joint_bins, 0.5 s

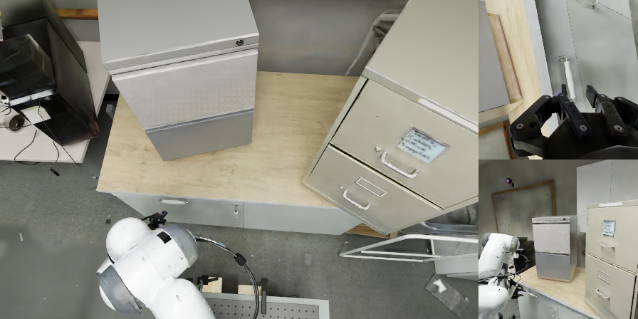R joints 26 42 22 -129 -105 117 70, 440 283 -20, 73 -31 -61, -57 21 -79, 40. Camera 196 -58 1299, 36 3 -93, 6 -100 -1

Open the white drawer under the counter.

134 139 124 134 124 119 134 116
